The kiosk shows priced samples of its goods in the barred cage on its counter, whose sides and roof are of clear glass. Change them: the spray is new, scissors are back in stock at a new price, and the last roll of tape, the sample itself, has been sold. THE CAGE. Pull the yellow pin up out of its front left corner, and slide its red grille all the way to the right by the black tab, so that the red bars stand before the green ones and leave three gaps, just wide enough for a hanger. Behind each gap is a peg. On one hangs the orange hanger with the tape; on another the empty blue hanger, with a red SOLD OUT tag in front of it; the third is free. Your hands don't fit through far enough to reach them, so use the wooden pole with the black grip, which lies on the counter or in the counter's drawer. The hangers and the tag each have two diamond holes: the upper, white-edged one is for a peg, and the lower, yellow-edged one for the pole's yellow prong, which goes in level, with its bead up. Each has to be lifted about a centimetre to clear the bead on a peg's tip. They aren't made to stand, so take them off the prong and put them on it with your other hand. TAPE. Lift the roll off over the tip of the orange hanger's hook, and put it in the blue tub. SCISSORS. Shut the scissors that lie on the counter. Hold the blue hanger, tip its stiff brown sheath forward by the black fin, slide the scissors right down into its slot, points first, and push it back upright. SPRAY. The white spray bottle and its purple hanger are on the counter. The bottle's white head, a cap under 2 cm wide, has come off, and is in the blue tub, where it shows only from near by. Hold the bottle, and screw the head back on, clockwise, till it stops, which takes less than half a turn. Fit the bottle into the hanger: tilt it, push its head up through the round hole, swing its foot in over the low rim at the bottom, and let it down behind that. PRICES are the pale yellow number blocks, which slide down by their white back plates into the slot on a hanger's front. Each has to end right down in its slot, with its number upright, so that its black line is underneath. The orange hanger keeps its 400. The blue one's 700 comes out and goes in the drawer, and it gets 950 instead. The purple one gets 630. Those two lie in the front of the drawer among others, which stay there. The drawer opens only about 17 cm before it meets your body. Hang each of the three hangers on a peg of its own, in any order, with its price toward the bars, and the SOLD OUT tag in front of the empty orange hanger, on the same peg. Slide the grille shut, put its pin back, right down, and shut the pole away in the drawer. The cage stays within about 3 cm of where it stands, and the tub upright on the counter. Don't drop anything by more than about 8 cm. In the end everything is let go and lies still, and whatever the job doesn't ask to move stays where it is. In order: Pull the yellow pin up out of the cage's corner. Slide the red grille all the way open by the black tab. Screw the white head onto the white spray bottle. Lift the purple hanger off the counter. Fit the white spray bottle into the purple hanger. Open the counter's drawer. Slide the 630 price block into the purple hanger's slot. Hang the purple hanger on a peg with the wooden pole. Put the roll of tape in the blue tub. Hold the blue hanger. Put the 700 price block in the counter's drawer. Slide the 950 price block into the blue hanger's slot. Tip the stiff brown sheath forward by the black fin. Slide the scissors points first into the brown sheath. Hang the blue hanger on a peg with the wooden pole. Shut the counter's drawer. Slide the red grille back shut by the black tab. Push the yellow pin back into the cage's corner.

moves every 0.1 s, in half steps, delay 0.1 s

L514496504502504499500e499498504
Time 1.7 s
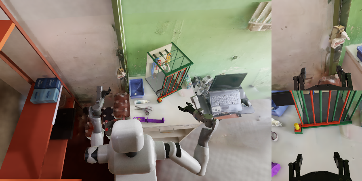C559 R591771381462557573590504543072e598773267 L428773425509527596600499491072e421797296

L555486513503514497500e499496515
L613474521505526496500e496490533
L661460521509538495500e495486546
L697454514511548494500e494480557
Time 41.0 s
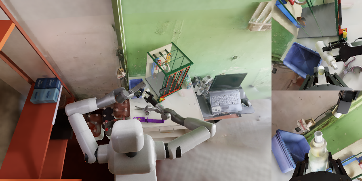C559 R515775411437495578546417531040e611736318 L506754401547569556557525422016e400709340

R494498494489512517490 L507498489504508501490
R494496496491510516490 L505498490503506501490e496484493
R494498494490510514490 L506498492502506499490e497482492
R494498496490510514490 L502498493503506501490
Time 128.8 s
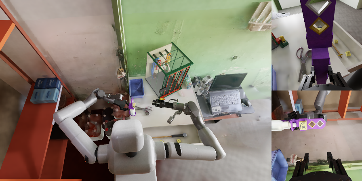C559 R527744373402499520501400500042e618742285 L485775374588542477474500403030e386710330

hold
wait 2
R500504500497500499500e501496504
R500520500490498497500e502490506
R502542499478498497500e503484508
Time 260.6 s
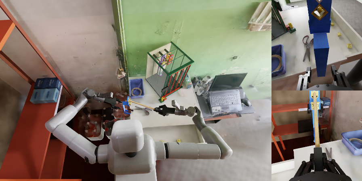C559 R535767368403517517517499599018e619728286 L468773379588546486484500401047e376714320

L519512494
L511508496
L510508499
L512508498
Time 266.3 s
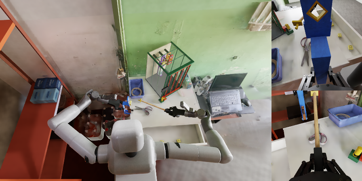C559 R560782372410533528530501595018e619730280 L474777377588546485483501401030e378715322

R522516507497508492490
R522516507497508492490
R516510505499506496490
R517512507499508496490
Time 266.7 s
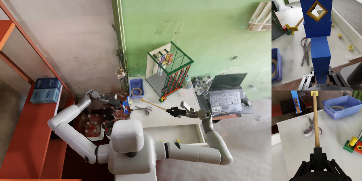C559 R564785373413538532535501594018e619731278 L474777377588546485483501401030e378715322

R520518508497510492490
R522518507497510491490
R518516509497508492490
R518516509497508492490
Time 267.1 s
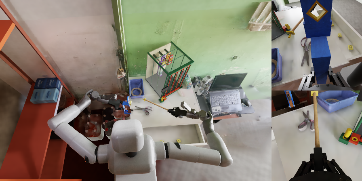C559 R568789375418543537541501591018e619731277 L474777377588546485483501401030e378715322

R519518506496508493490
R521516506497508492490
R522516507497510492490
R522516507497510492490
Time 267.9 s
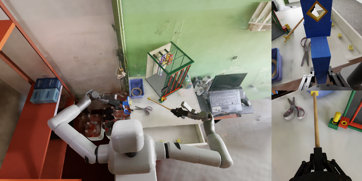C559 R576797378428554544552500586018e619732275 L474777377588546485483501401030e378715322

R508512506499504498490
R506518506499504498490
R506526504
R505526503499502498490
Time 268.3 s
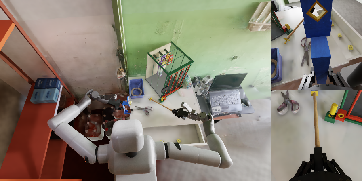C559 R579802379431556546555499584018e619732276 L474777377588546485483501401030e378715322

R504526501
R500522500
R500516500
R499508498500500500518
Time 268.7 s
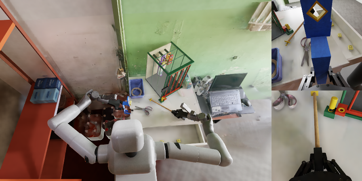C559 R579806379432557546555499583018e619732278 L474777377588546485483501401030e378715322

R500502500500500500518
R498500501500500500515
hold
hold
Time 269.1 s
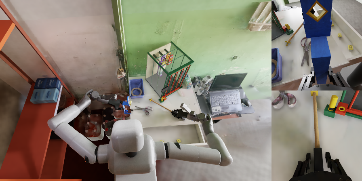C559 R579807379432557546555499583035e619732278 L474777377588546485483501401030e378715322

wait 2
R501488497
R503476497
R506468498
R503478501
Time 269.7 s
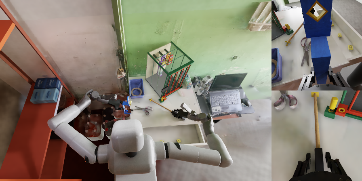C559 R580804378432558545555499583035e619732276 L474777377588546485483501401030e378715322

R503478501
R504474499
R504468501
R504474501
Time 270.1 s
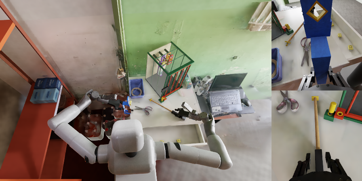C559 R580799378432558545555499583035e618733273 L474777377588546485483501401030e378715322

R503486501
R501496502
hold
hold
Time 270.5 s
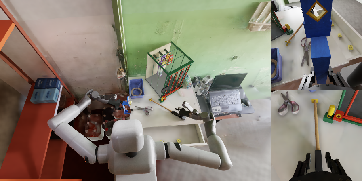C559 R581797378432557546555499583035e618734272 L474777377588546485483501401030e378715323

L516498497502502499490e504496505
L557490487504508499490e522486522
L607482468508516497490e547472545
L642482445509524497490e569460559
L653488423508526497490e584454562
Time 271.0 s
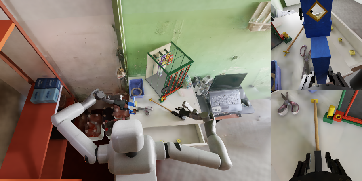C559 R580797378432557546555499583035e618734272 L493773372587544480475506403030e387710330

L646496408504526501490e593454555
L626504404503524501490e591458545
L593510418503518501490e576468531
L553510444501510502490e548480516
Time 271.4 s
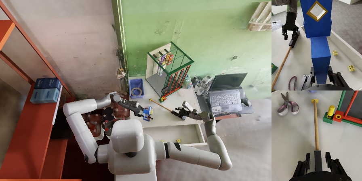C559 R580797378432557546555499583035e618734272 L517773357584544469462509408030e401704339

L519506476e519490506
L503502495
hold
hold
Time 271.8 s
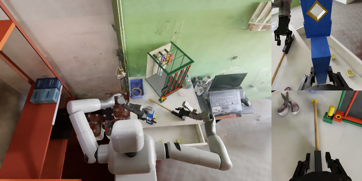C559 R581797378432557546555499583035e618734272 L522774352583545466459508409030e406701340

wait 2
R483494489503498508500e497504492
R442476460509490527500e492518469
R390446425519482549500e480538441
R358408405529480566500e467554420
R351372396538480576500e452566415
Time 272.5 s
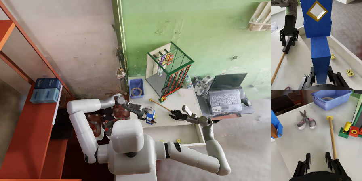C559 R561785365414527543546503589035e613741262 L521774352583545466459508409030e406701340

R368350397545484578500e443570420
R396344406548490572500e441566433
R432366424543494557500e448554452
R465414453527498537500e466536474
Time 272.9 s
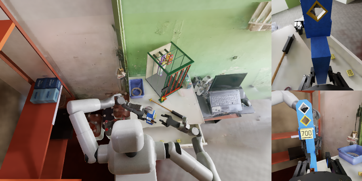C559 R541759348410474536538496592035e605751250 L521774352583545466459508409030e406701340

R487466481511500515500e484516491
R496494495
hold
hold
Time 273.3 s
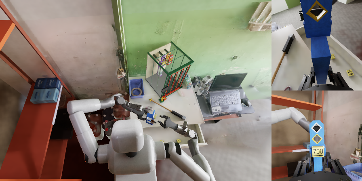C559 R538751344414461533539492592035e601755247 L521774352583545466459508409030e406701340

hold
R491500503500500500509
R480500509501500502509
R476498510501500502506
R476498510e521490525
R478498510e524484526
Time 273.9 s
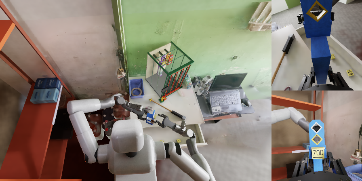C559 R534751345414460533539492592043e601756248 L521774352583545466459508409030e406701340

R477502506
R486502503500498500460
R496498499500498500460
R500500500500500500470
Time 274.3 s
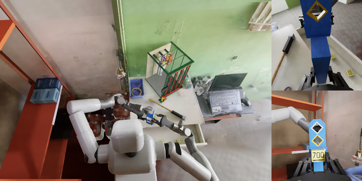C559 R531751347414460532538492592029e604755252 L521774352583545467459508409030e406701340

R500500500500500500472
R500500500500500500472
R500500500500500500472
R500494500
R500486500
R499484498
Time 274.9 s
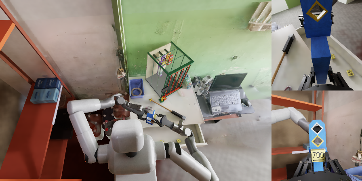C559 R531750346414460532538492592029e605754252 L521774352583545467459508409030e406701340

R499484498e509482501
R500482500e511480502
R499484498
R499484498
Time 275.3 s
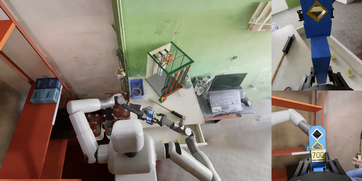C559 R531746346414460532538492592029e605752251 L521774352583545467459508409030e406701340

R499484498
R505488496
R513494496
R515498495
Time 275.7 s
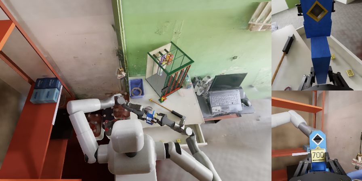C559 R531744345414460532538492592029e606750250 L521774352583545467459508409030e406701340

R514500497e505482496
R511500496e508480499
R511502494
R511502496
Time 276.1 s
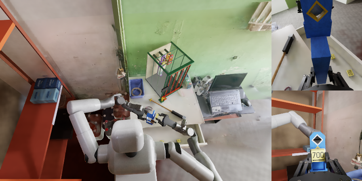C559 R534743345414460532538492592029e606748249 L521774352583545467459508409030e406701340

R510500499
R510500499
R509500497
R506500498e507482502
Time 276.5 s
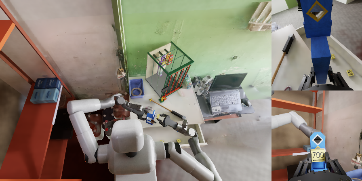C559 R535743344414460532538491592029e606747249 L521774352583545467459508409030e406701340

R506500498e510480503
R508502497
R509500497
R510500499
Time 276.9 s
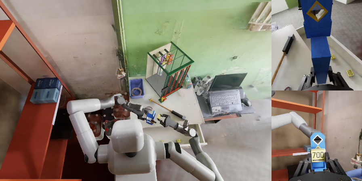C559 R537743343414460532538492592029e606745248 L521774352583545467459508409030e406701340

R510500499
R509500497
R508500497e504488499
R506502500e504488501
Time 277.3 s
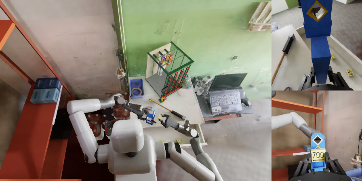C559 R538742343414460532538492592029e606744248 L521774352583545467459508409030e406701340

hold
hold
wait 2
R504516501499500492490e503494501
R518562504495500472490e508482504
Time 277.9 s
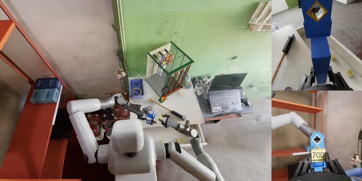C559 R539744343413462532538491592029e607742248 L521774352583545467459508409030e406701340

R544618506490498446490e514468510
R582658506484496427490e518458517
R621668501479496420490e520454523
R649658496477498421490e519454525
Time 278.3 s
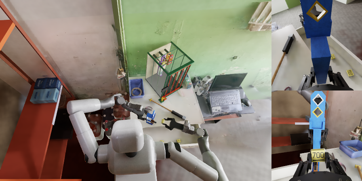C559 R551769343405502531530484594029e610737251 L521774352583545467459508409030e406701340

R656630492478500429490e517458526
R636592490481500443490e514468523
R589552493487500467490e507480515
R537518498496500487490e504492507
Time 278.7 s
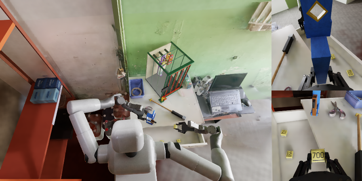C559 R580794341417550526521486597029e613729255 L521774352583545467459508409030e406701340

R510504499
hold
hold
hold
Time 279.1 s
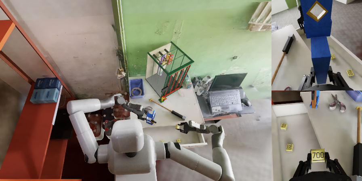C559 R581794341418551525521486597029e613729256 L521774352583545467459508409030e406701340

R504510499497500497490e500502500
R516530492494498487490e502504506
R536554488489494474490e504508511
R557572487486492465490e506512517
R572578488484492459490e507514521
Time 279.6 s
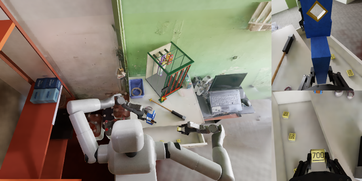C559 R589805338427567517515491598029e614730258 L521774352583545467459508409030e406701340

R585576488485494456490e507512521
R590566491487494456490e507512521
R587552494488496460490e506510519
R571534499492498469490e506508517
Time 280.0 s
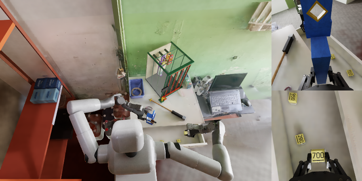C559 R607820334452588506508498600029e615732261 L521774352583545467459508409030e406701340

R545520502496500482490e504506511
R516506503498500494490e502504506
R503500503
hold
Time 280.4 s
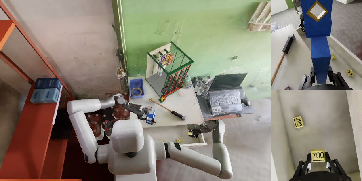C559 R613822334459591503507500600029e616733263 L521774352583545467459508409030e406701340

hold
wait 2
R498512501
R497524499
R497530499
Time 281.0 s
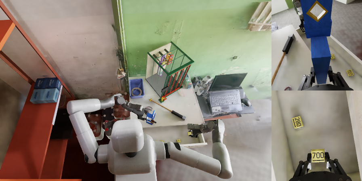C559 R613823334459591503508500600029e616733263 L521774352583545467459508409030e406701340

R497528499
R497526499
R497528499
R497528499
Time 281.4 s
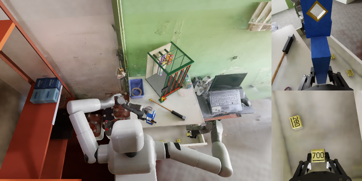C559 R612829334459591503508500600029e616733266 L521774352583545467459508409030e406701340

R499526498e500512506
R499524498e500512506
R496514501
R500514500
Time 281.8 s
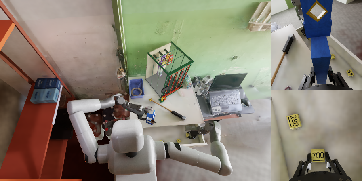C559 R612834334459591503508500600029e617734268 L521774352583545467459508409030e406701340

R501516502
R500518500
R500510500
R500502500500500500514
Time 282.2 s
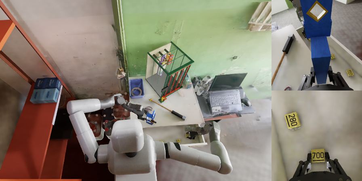C559 R612837334459591503507500600029e617734269 L521774352583545467459508409030e406701340

R499502498500500500514
R499502498500500500512
hold
hold
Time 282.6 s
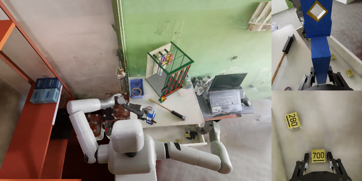C559 R612837334459591503508500600042e617734269 L521774352583545467459508409030e406701340

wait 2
R502488499
R502476499
R503478501
R503478501
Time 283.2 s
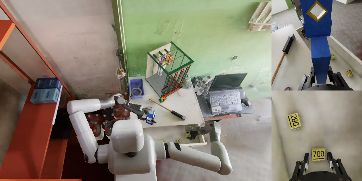C559 R612834334459591503507500600042e617734267 L521774352583545467459508409030e406701340

R504474499
R503476501
R503488501
hold
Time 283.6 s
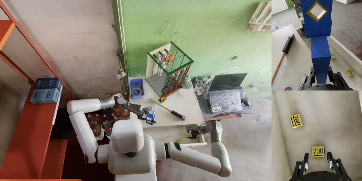C559 R612830334459591503507500600042e616734266 L521774352583545467459508409030e406701340

hold
hold
R484498497499488498500e502498506
R446498495499460496500e506492519
R403496488499424496500e510486537
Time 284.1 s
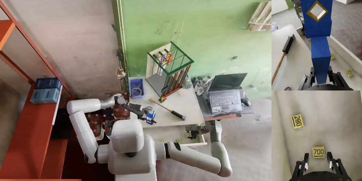C559 R610830334460592500500500600042e617733266 L521774352583545467459508409030e406701340

R382492475499402498500e512484549
R386490463499400498500e511482551
R408490459499414498500e508484544
R441494469498444501500e504492530
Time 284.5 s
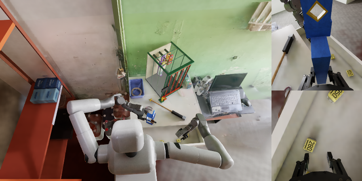C559 R587828327473593475434501575042e619731275 L521774352583545467459508409030e406701340

R475498487498476501500e503498514
R496500499500494500500
R499498503
hold
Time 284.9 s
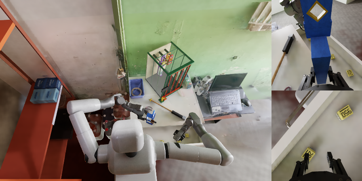C559 R584828325475592471427501568042e619730278 L521774352583545467459508409030e406701340

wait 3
R493500504500496500500e501498510
R476500510498488501500e504488537
R452500514497476503500e504478573
R432502510493466504500e499472602
